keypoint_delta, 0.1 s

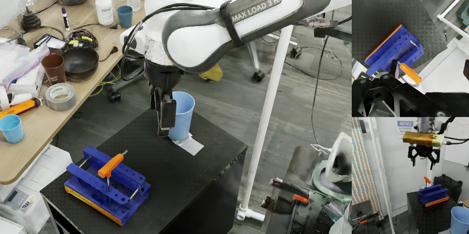R -36 692 636, -9 99 -13, 22 -11 -97, 88. Camera 985, 0 73 69, 100 0 0

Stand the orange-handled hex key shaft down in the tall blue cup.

R414536480482496499549508526
